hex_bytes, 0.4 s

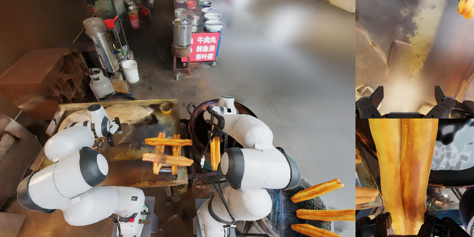R 263 915 507, -5 95 -31, 99 2 -11, 52. L -465 926 527, -6 100 -1, 41 1 -91, 90. Camera 1156, 0 78 62, 100 0 0

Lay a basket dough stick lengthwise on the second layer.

7F45908328017BB7D068F6906D77F17FE825758000
